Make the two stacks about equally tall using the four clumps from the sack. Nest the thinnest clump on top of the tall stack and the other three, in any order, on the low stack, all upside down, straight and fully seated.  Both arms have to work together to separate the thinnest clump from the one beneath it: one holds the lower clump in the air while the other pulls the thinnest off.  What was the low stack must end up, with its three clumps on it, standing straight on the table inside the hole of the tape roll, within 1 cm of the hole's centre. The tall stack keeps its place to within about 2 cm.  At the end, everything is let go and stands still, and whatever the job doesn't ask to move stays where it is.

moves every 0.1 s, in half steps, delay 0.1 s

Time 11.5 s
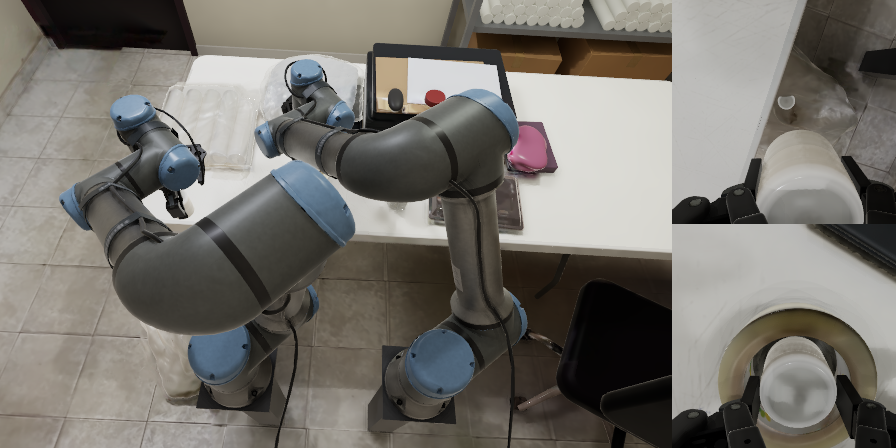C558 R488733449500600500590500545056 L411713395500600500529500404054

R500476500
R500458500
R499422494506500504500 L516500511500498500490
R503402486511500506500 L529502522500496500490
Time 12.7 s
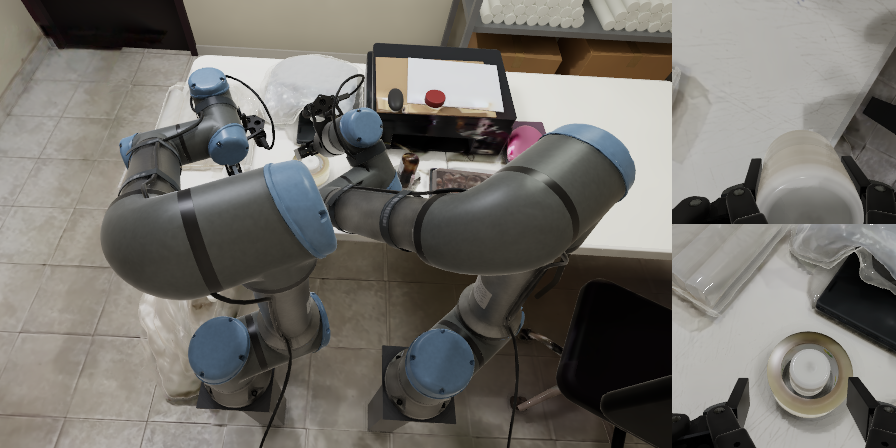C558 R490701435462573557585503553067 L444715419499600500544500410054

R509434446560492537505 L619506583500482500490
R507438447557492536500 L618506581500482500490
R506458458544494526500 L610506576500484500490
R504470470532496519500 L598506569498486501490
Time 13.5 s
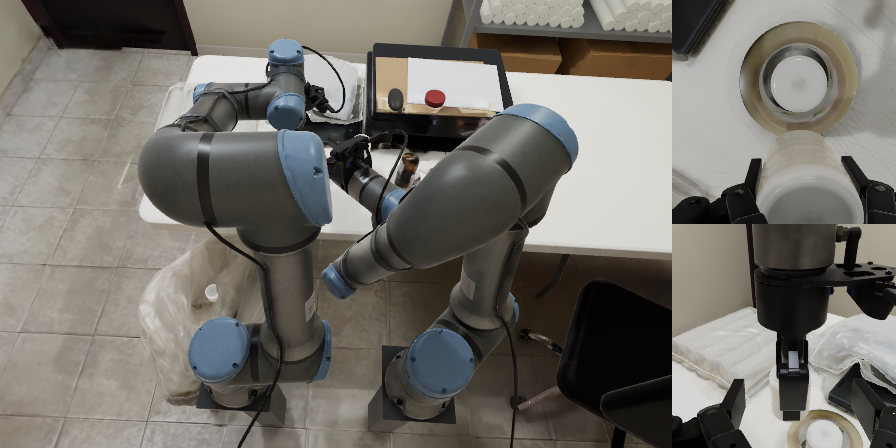C558 R492687423442525578580500560072 L479716443499600500560501420054

hold
hold
L511510506
L523518514
L539532524
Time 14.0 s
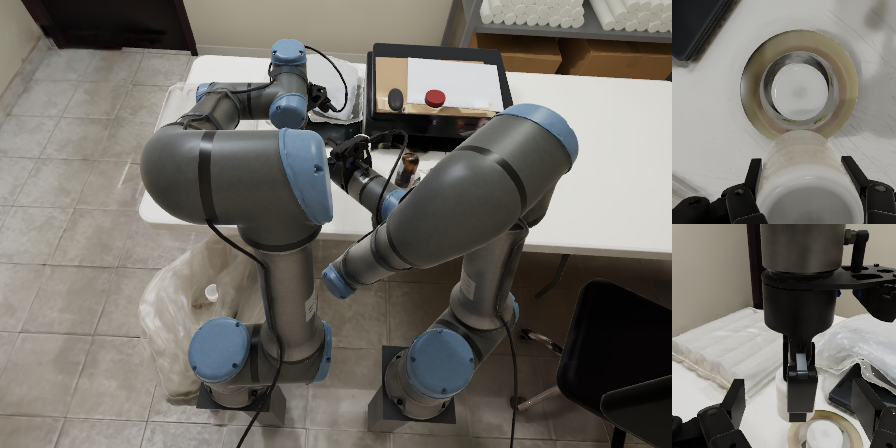C558 R492687423442525578580500560072 L480717444499600500560501420054

L548540529
L539540524
L526534515
L512526508
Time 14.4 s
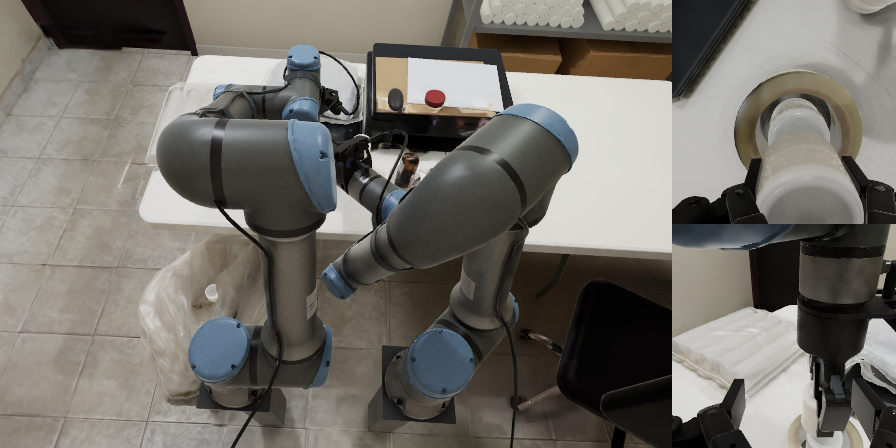C558 R492687423442525578580500560072 L487724449499600500560501420054

L509524505
L505524502
L502526499
L503528497
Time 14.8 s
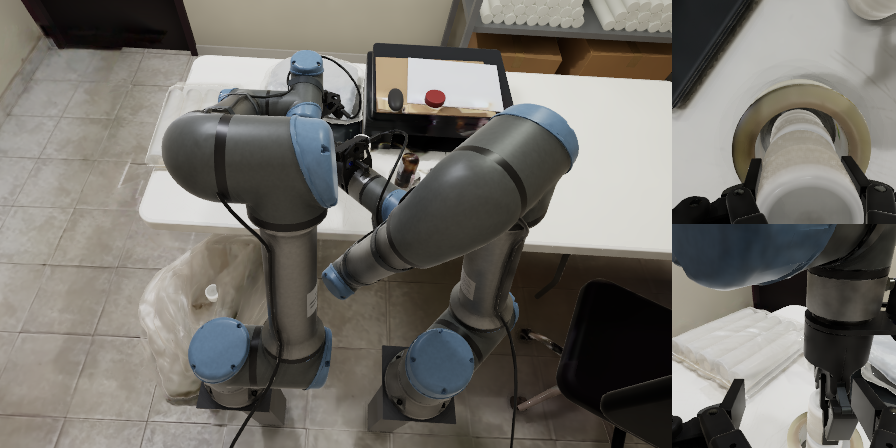C558 R492687423442525578580500560072 L488728450499600501560501420054

L501526497
L501516497
L501508497
L501502497
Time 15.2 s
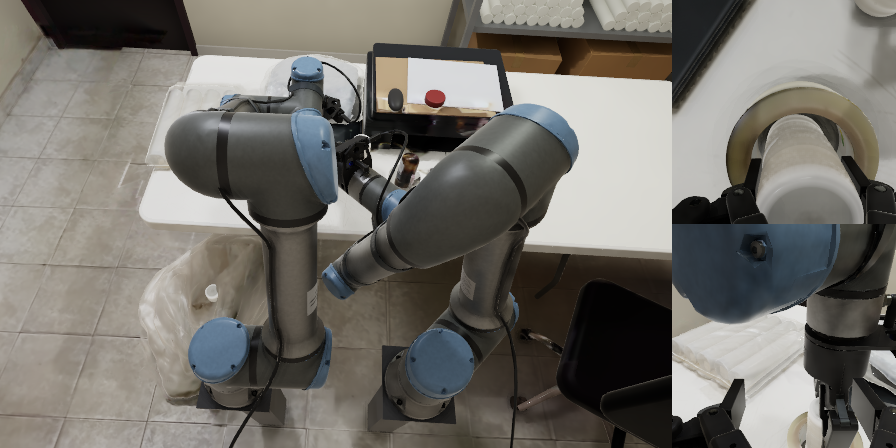C558 R492687423442525578580500560072 L489732450499600501560501420054

hold
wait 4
L500502500498500501514
L500502500498500501510
L500500500500500500510
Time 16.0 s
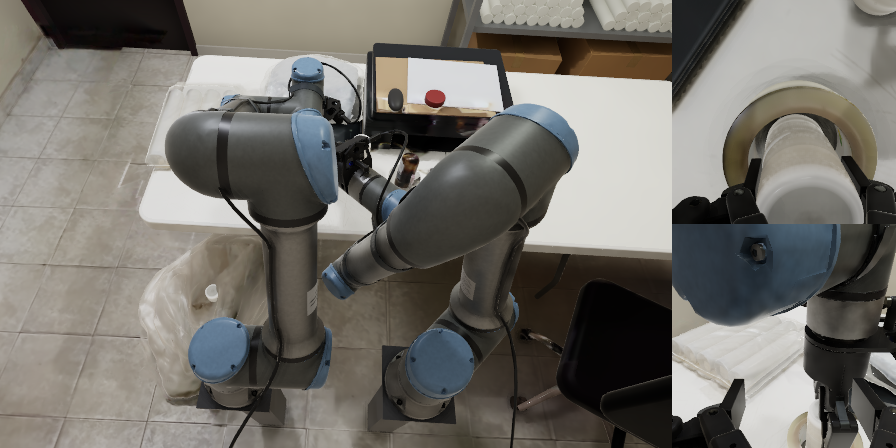C558 R492687423442525578580500560072 L489732449499600500560500420059

L499496503
L498478501
L498460501
L498428501
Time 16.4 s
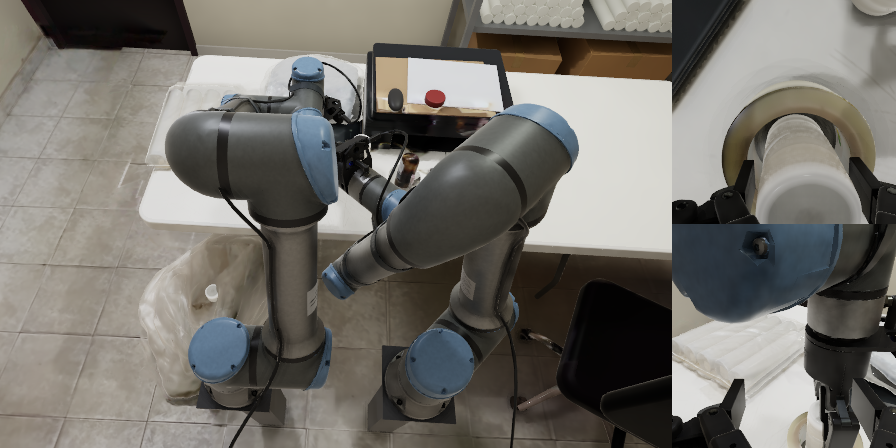C558 R492687423442525578580500560072 L489731449499600500560500420064

L498410501
L482416488500504500500
L467438475500510500500
L436470447500518500500
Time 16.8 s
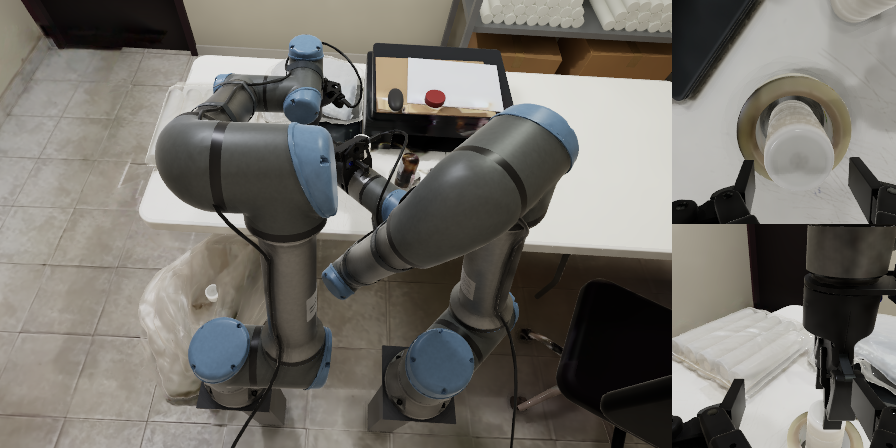C558 R492687423442525578580500560072 L487717448499600500559500419064

L419488429500522500500
L399500413500526500500
L394498411502528499500
L389498405502530499500
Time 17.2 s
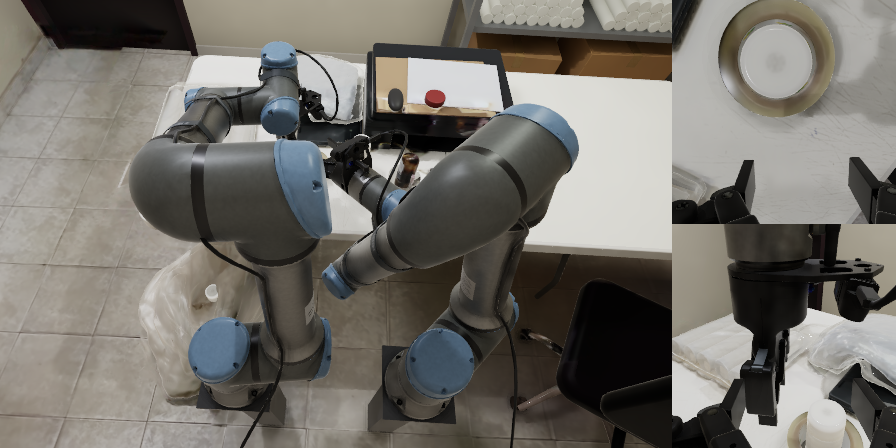C558 R492687423442525578580500560072 L472714435499600500546500411064

L389498405500530500500
L391500406500530500500
L389500406500530500500
L389500405500530500500
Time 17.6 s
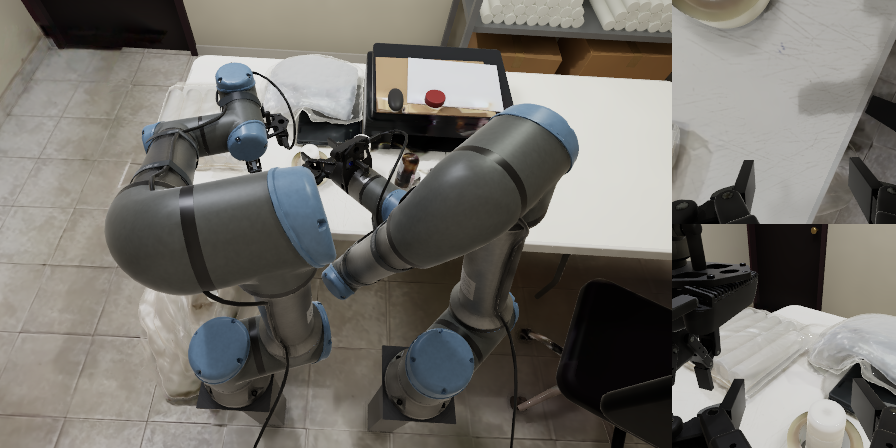C558 R492687423442525578580500560072 L452714418499600500528500404064

L389498406500530500500
L390502404500530500500
L390504404500532500500
L393518405500534500500
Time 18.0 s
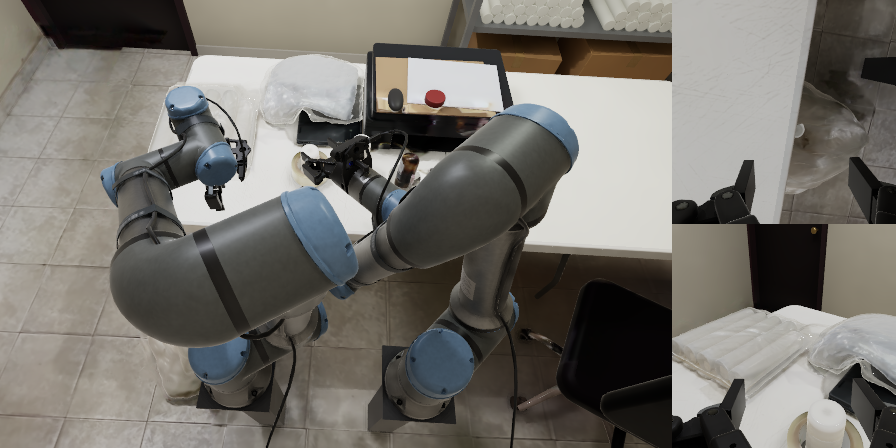C558 R492687423442525578580500560072 L431714400499600500509500400064

L395532409499536498500
L404562420499528498500
L412584429500522500500
L438614448500510500500
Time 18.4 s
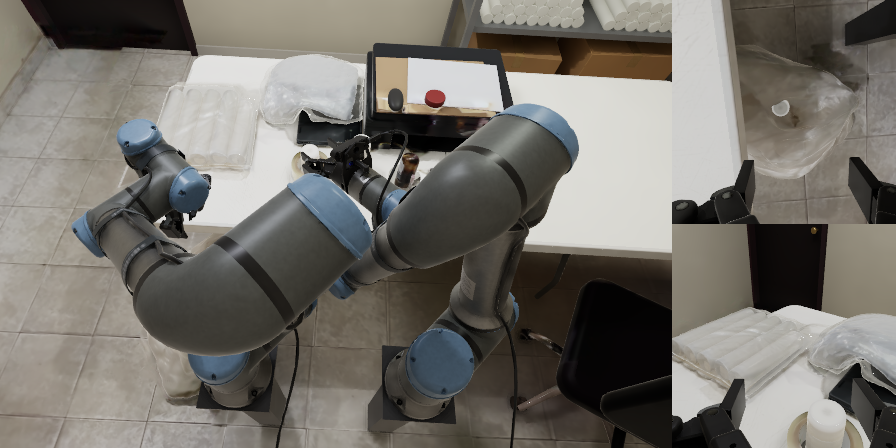C558 R492687423442525578580500560072 L413722384500600500488500401064

L455628463
L477642482
L485644491
L491646500
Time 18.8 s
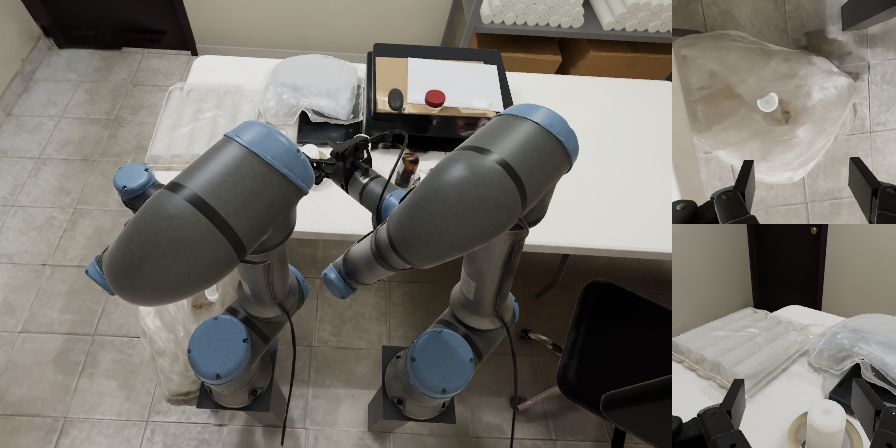C558 R492687423442525578580500560072 L404745378500600500485500401064

L492646501
L492646506
L494648507
L492646512
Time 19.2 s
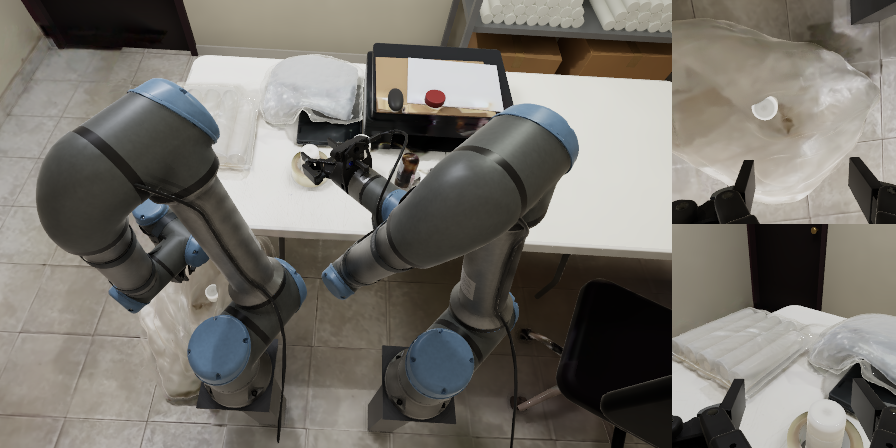C558 R492687423442525578580500560072 L403772379500600500485500401064

L492644517
L492644521
L494644520
L495634518
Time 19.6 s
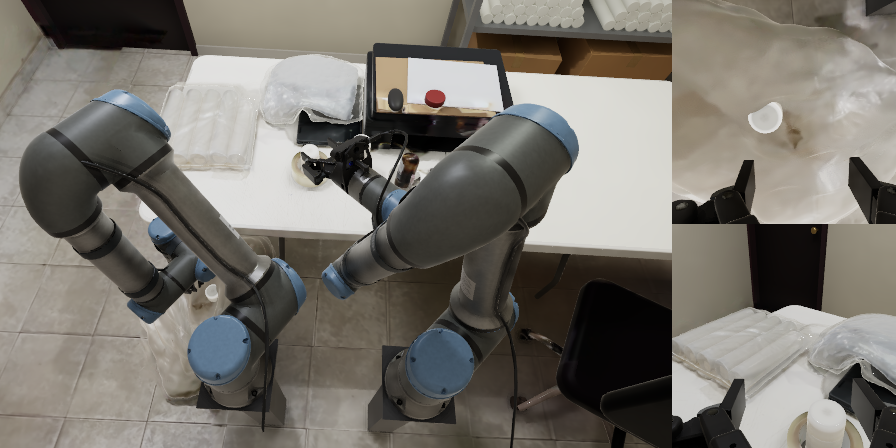C558 R492687423442525578580500560072 L401799382500600500485500401064

L495622518
L497590512
L498562510
L500528504
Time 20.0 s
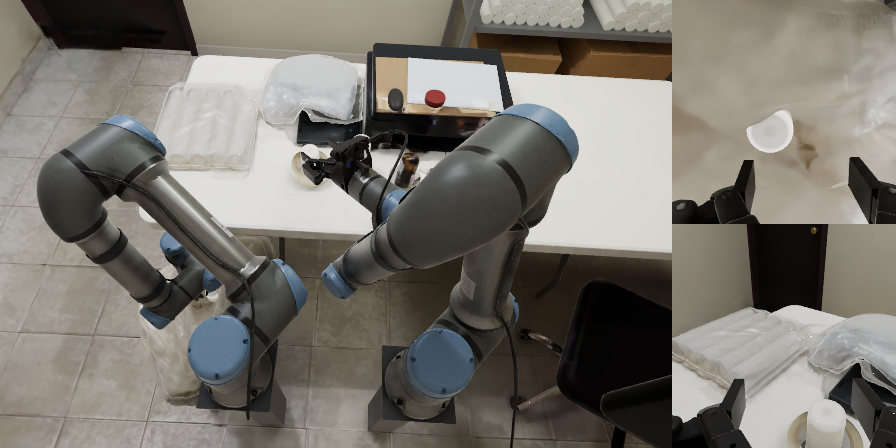C558 R492687423442525578580500560072 L400818385500600500485500401064

L501512502
hold
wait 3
L502516504506502499500
L501530506510504498500
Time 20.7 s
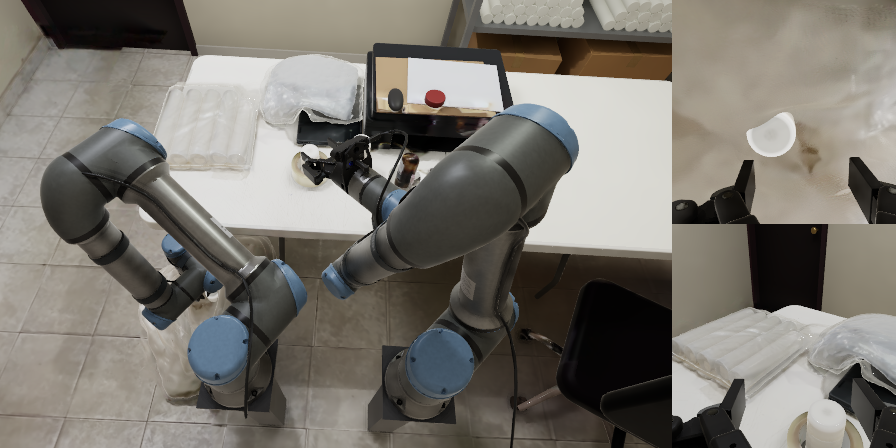C558 R492687423442525578580500560072 L400821386500600500485500401064

L499556513518508496500
L497570519524510496500
L499574518526510495500
L500564515522510495500
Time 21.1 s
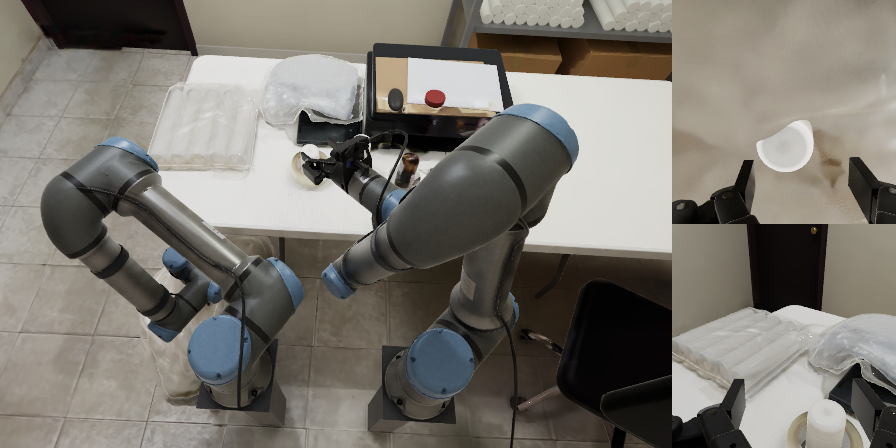C558 R492687423442525578580500560072 L400831388503599512480513403064

L499546512512506497500
L499534507506502499500
L498524505
L500524504
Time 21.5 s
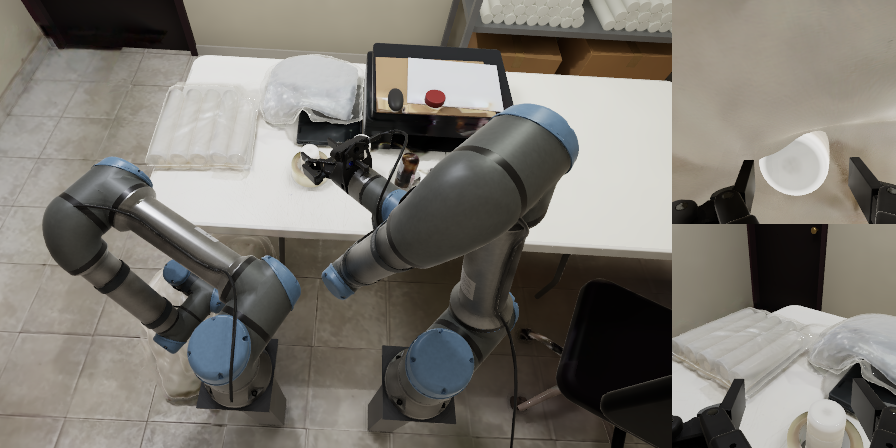C558 R492687423442525578580500560072 L400840390505598520477521405064

L499524507
L501524506
L501522506
L500522504
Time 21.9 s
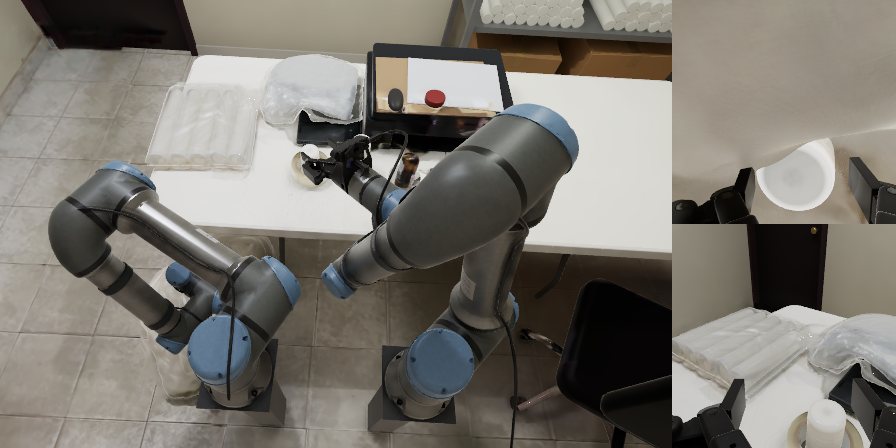C558 R492687423442525578580500560072 L400844391505598520478521405064

L498514496
L496508486
L493500479495500502500
L495498478490500502500
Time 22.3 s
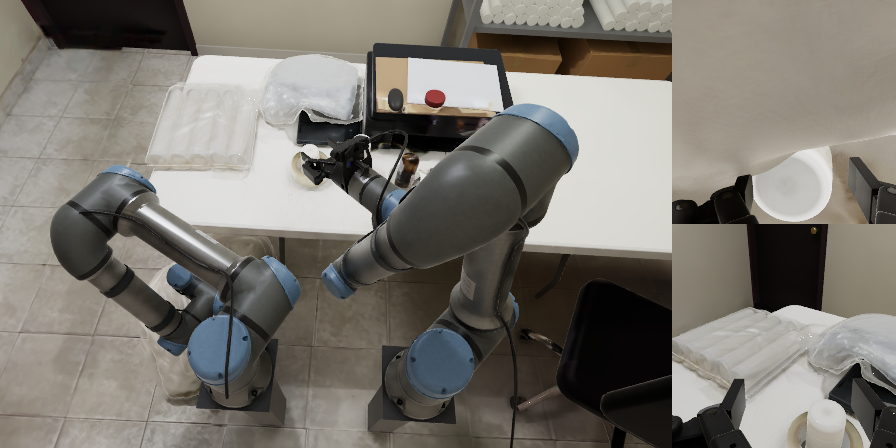C558 R492687423442525578580500560072 L400846390505598520478521405064

L495494478480500504500
L492490482476500506500
L493490484475500507500
L491492489479500507500
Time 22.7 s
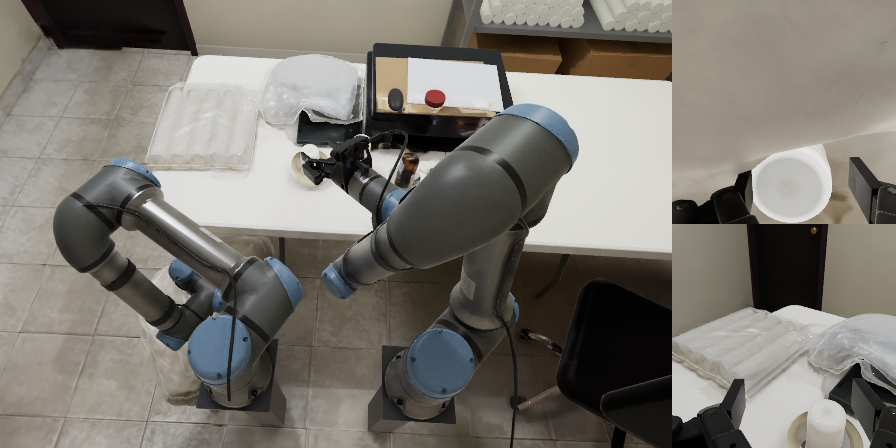C558 R492687423442525578580500560072 L400846385502600508477508403064

L495492504486500504500
L499492518
L499494518
L497496508
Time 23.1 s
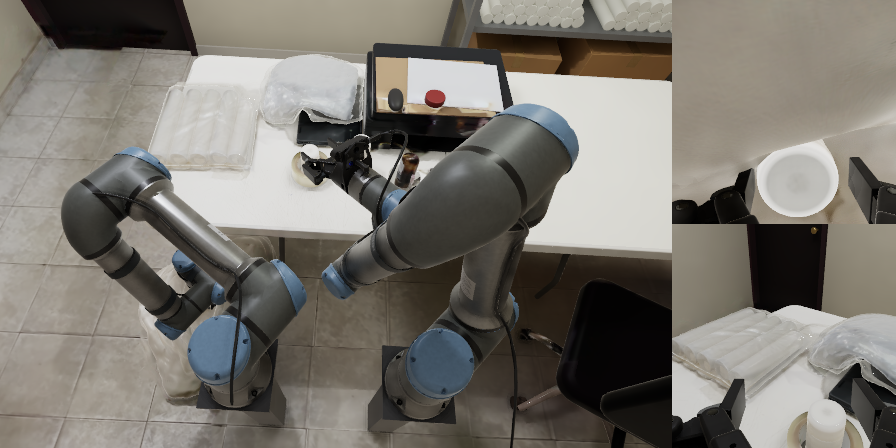C558 R492687423442525578580500560072 L400844386500600500477500403064

L495498502
L495498504
L495498502
L495498502
L496498502
hold
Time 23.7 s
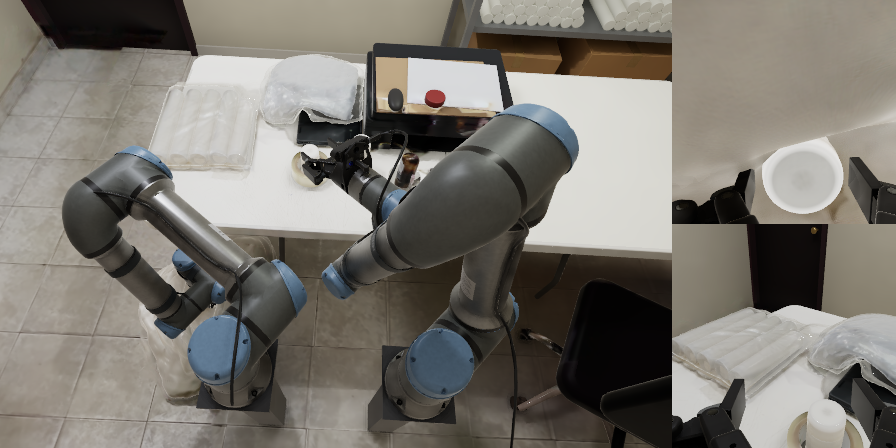C558 R492687423442525578580500560072 L399844386500600500477500403064

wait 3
L500502500500492500500
L500502500500484500500
L502510499500484500500
L503516497500492500500
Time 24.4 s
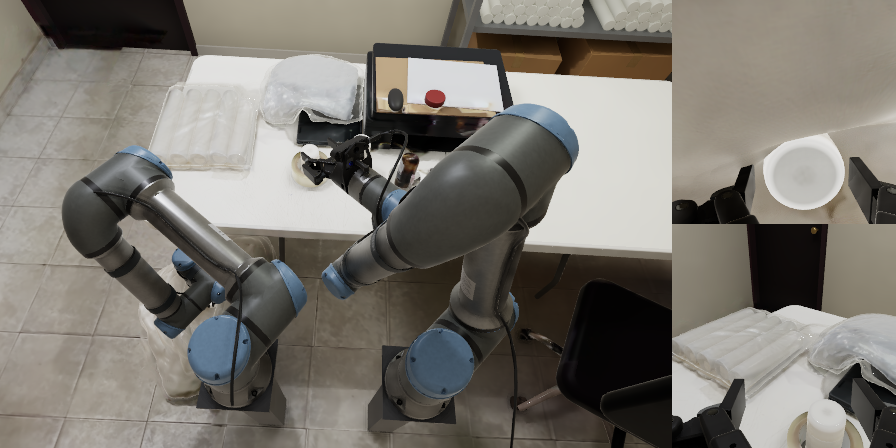C558 R492687423442525578580500560072 L399844387500600500483500401064

L503522497
L503524497
L504516498500500500476
L504508498500500500476
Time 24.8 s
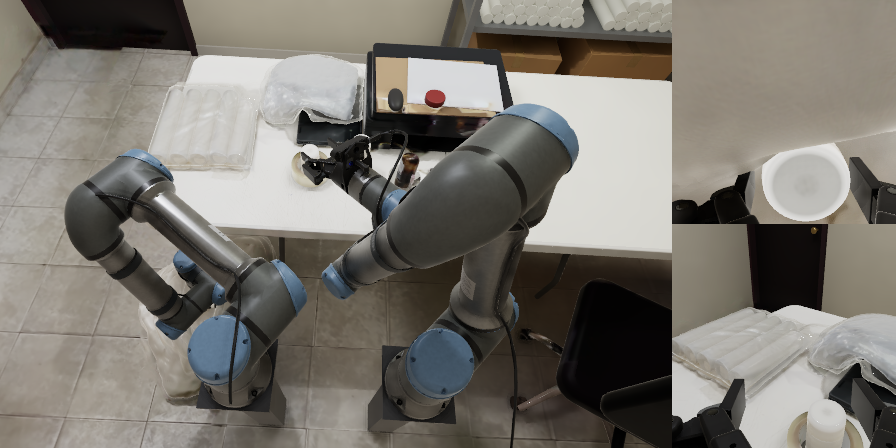C558 R492687423442525578580500560072 L399847387500600500485500401063

L504500498500500500479
L505502496499500498487
L505502496499500498487
L504502498499500498487
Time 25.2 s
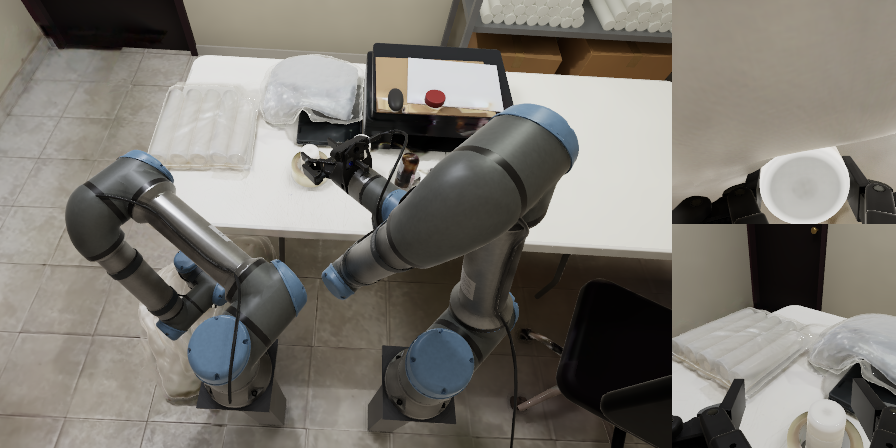C558 R492687423442525578580500560072 L399848386500600500485500401053

hold
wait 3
L500480500
L500460500
L499446498
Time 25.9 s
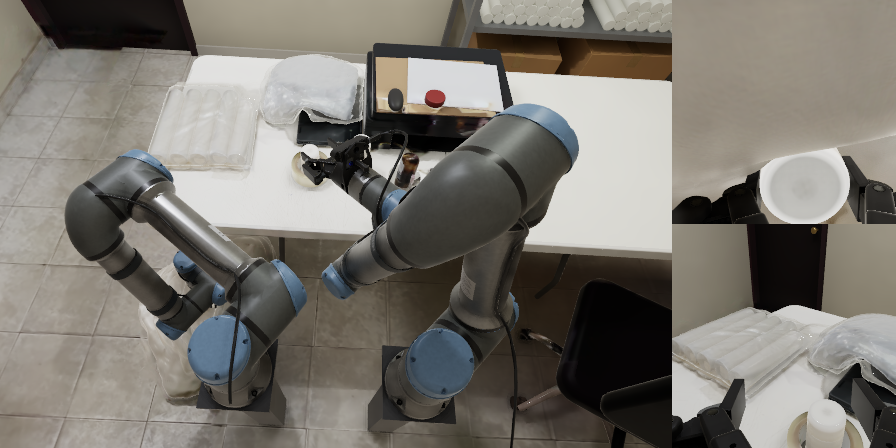C558 R492687423442525578580500560072 L399846386500600500485500401053

L499448498
L500430496
L499410492
L500378489
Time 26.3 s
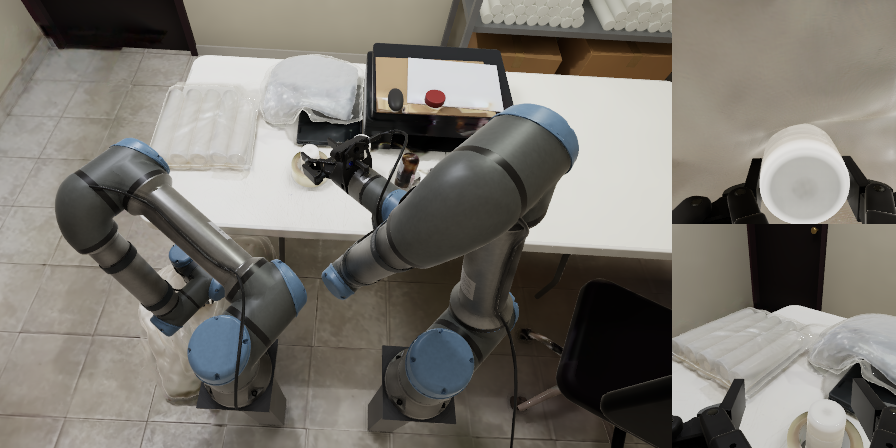C558 R492687423442525578580500560072 L399835386500600500485500401053

L499362487
L504348485
L506350484
L510350483
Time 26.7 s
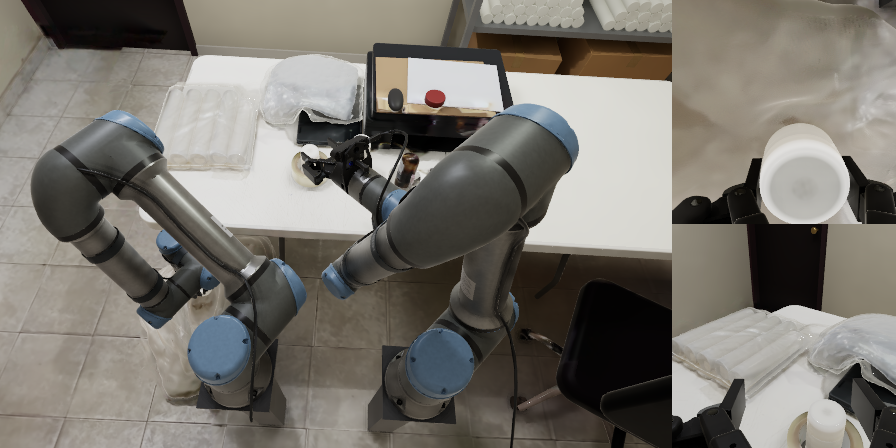C558 R492687423442525578580500560072 L400810384500600500485500401053

L508350483
L510350483
L509348485
L510348487
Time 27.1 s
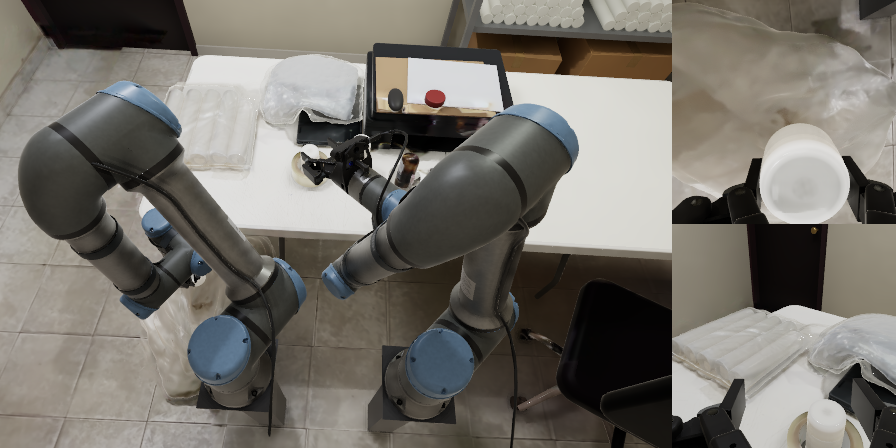C558 R492687423442525578580500560072 L402782381500600500485500401053

L509348490
L508350494
L505350498
L503348501
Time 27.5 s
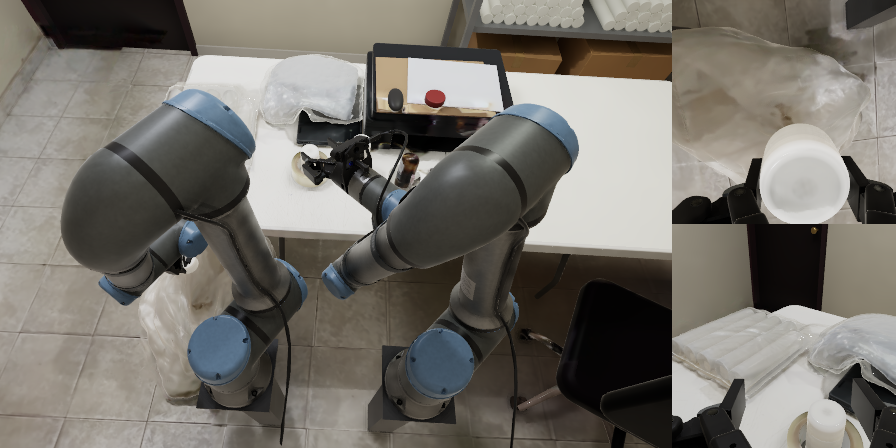C558 R492687423442525578580500560072 L404754379501600500485500401053

L503348503
L514350511
L524352520
L548368540501494502490
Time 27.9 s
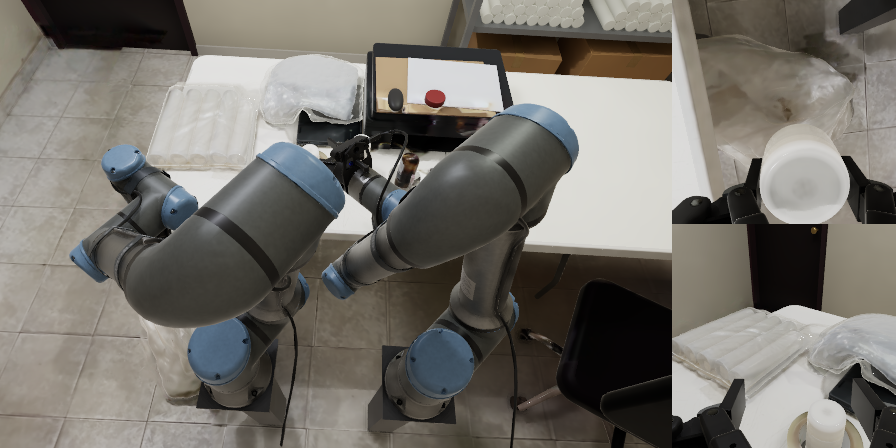C558 R492687423442525578580500560072 L406727380501600500485500401053

L563382555501490502490
L589414575500474500490
L599432586500462500490
L611464594500456500490
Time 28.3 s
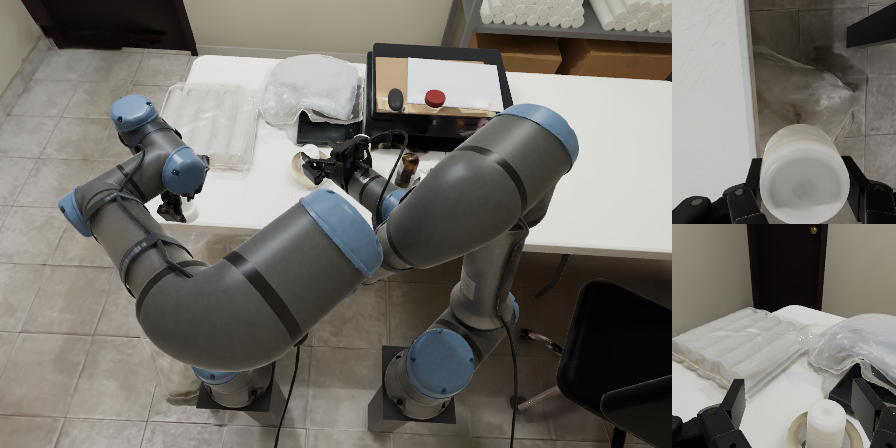C558 R492687423442525578580500560072 L418707391500600500496500400053

L612478597500460500490
L614494596500462500490
L613498599500464500490
L615500598500464500490
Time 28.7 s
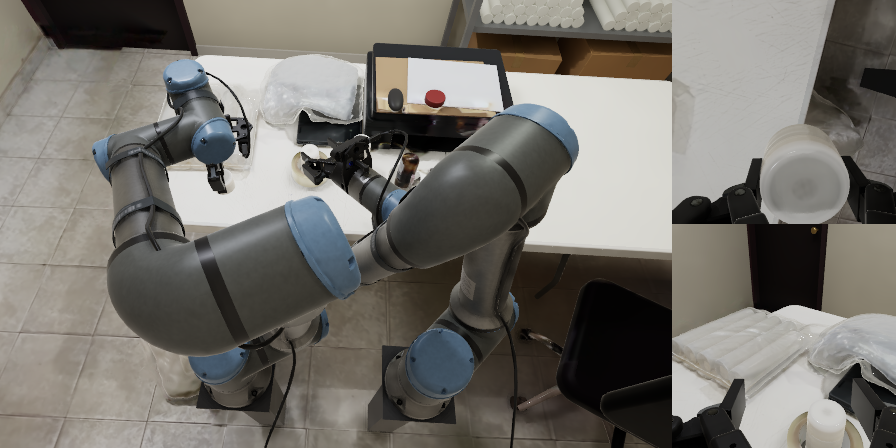C558 R492687423442525578580500560072 L439703409500600500521500402053

L615500598500464500490
R496514506 L614500596500464500490
R492526512 L615502598500466500490
R486548523 L605502591500468500490
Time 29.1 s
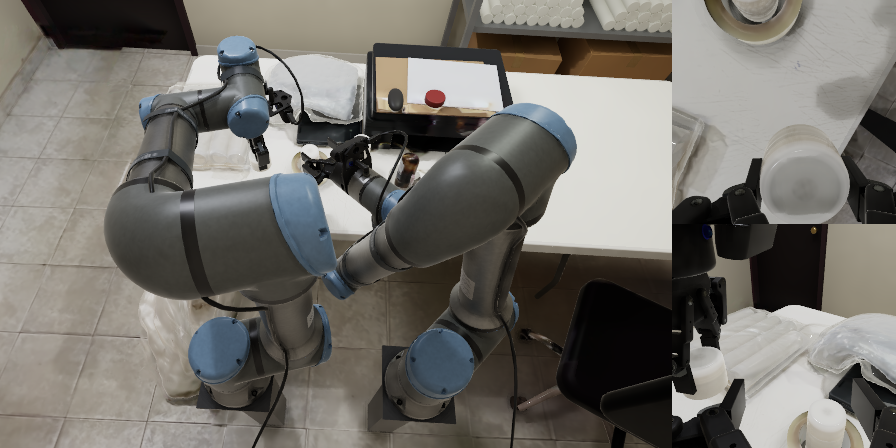C558 R492688423442525578580500560072 L461703427500600501543500410053

R484558529 L594502581498470501490
R485554526 L567502558498478501490
R489540520 L549502542500484500490
R496520511 L521502519500494500490
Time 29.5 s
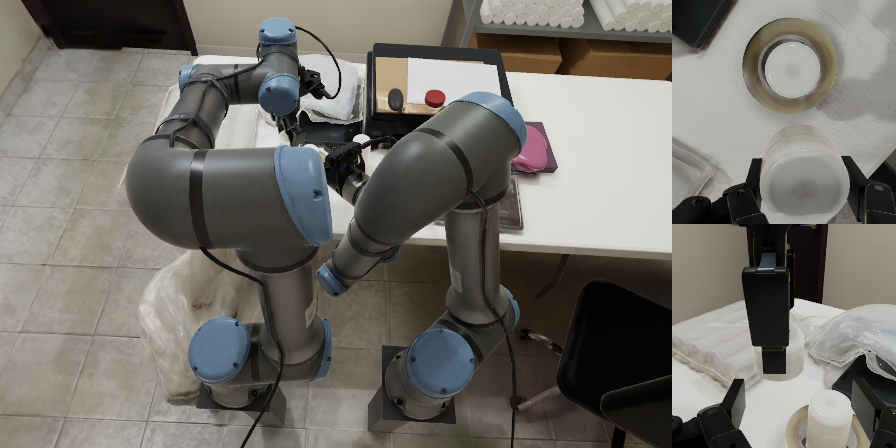C558 R489697428442525578580500560072 L476703440500600500558500419053

R498510505 L508502509
hold
hold
hold
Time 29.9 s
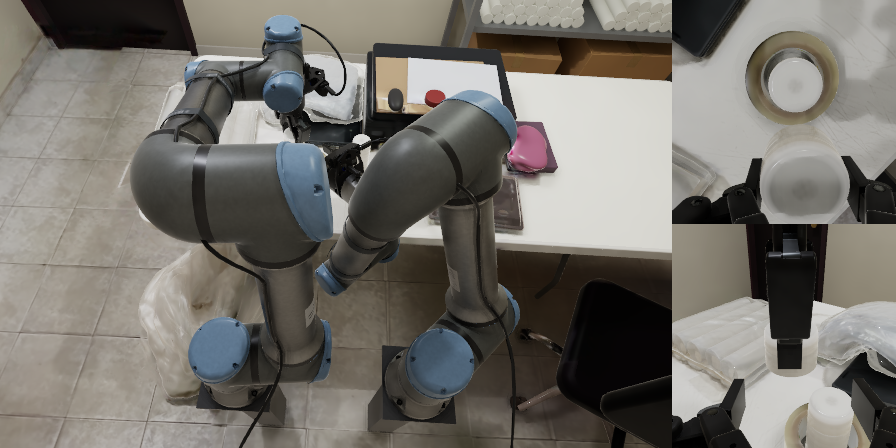C558 R489699428442525578580500560072 L478703442500600500559500420053

R489506514
R477510527
R464516546
R458518553
R460518554
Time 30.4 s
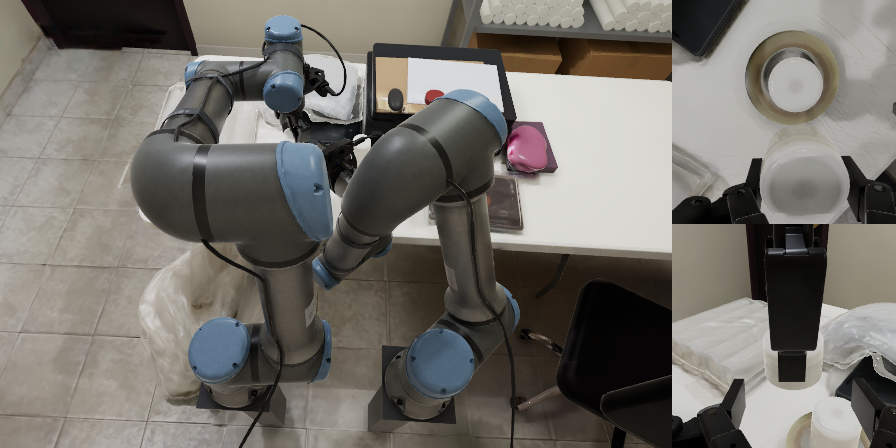C558 R484700434442525578580500560072 L478703442500600500559500420053

R464518548
R472516541
R474514535
R486508519499500498467
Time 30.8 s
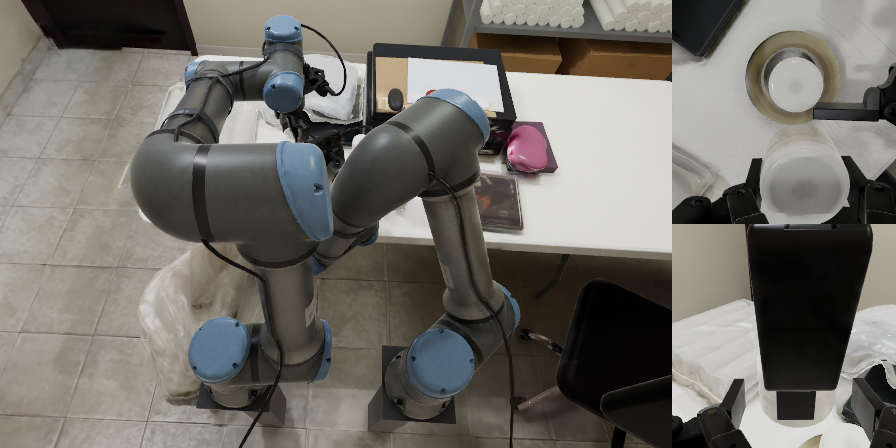C558 R478703443442525578580500560072 L478703442500600500559500420053

R494504507499500498467
R500500500500500500469
R500498500500500500486
R500498500500500500487
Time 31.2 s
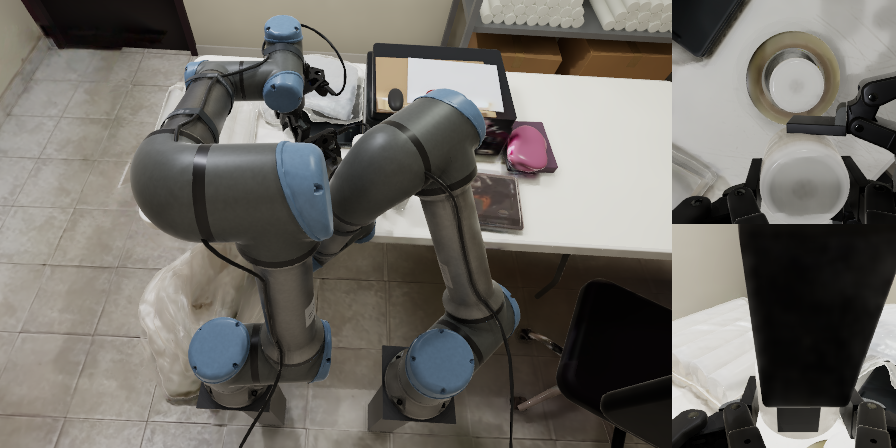C558 R476704444442526577580500560053 L478703442500600500559500420053

R500498500500500500487
R500498500500500500487
hold
L501498497500500500514
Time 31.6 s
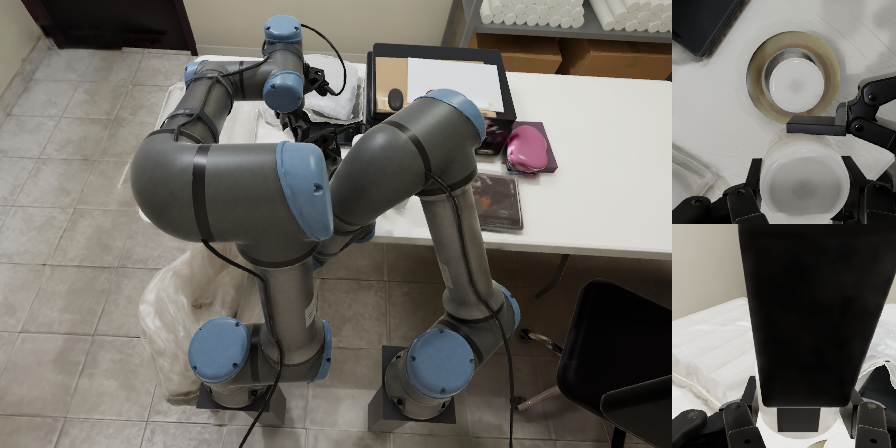C558 R476704444442526577580500560053 L478703442500600500559500420053

L501498497500500500510
L501496497500500500510
L500494500
L501490502
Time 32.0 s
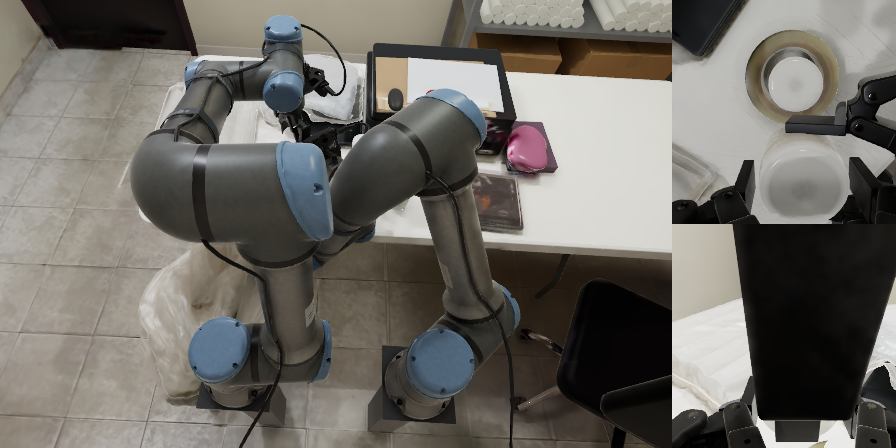C558 R476703444442526577580500560053 L478703442500600500559500420064

L501484502
L501486502502500499474
L500488500502500499474
L501492502502500499476
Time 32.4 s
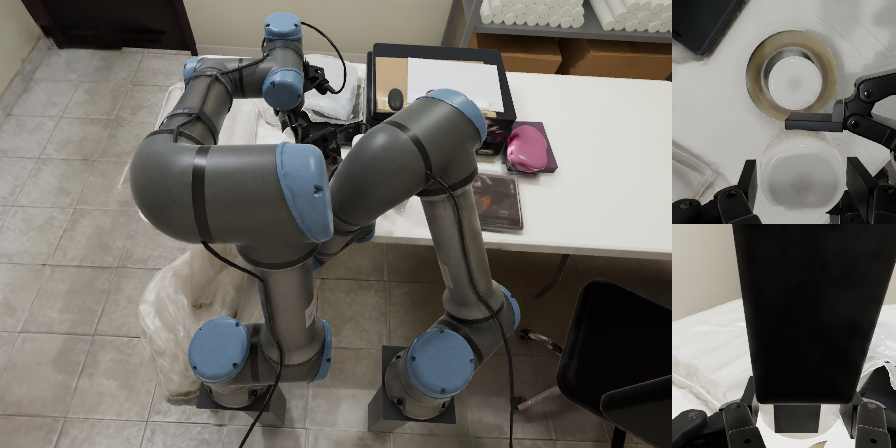C558 R476703444442526577580500560053 L478701442500600500559500420057

L503492501500500500484
L503484501500500500484
L502474499500500500484
R501506502 L503462501
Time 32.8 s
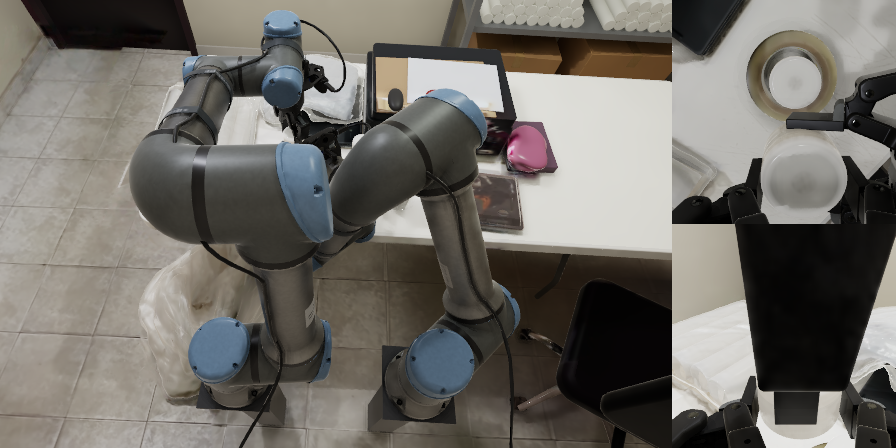C558 R476703444442525578580500560053 L478700442500600499560499420053

R501510502 L503452501
R503510501 L502448504
R500504500 L502454499
L503470501
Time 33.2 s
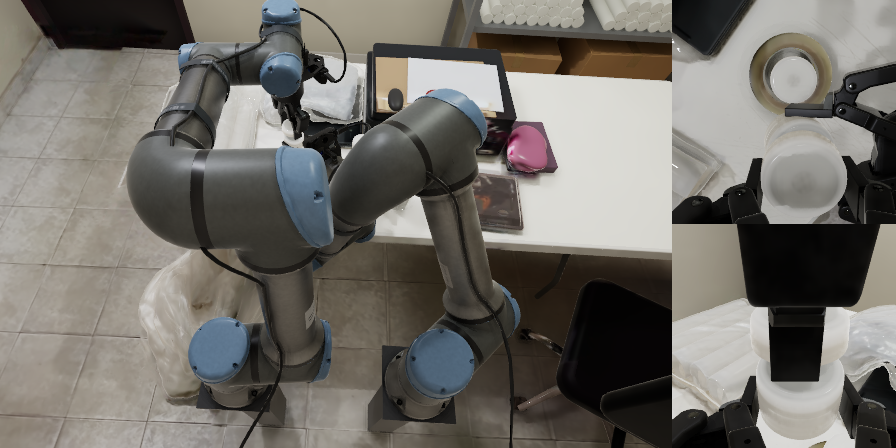C558 R476703444442526577580500560053 L478693442500600499560499420053

L503484501
L503496501
L503496501
hold
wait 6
